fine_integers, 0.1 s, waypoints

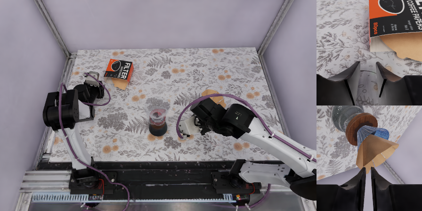R 207 -180 232, 56 10 -82, 74 37 56, 11. L 483 335 43, 96 -17 -23, -19 -98 -6, 29. Camera -181 9 953, 51 2 -86, 0 -100 -2
20719,-18026,23215,14445,22079,5639,1103,48319,33482,4290,23876,-2892,19068,2877

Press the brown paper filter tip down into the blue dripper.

23779,-18941,25164,22964,16538,6656,995,48289,33242,4391,23828,-3006,19052,2880
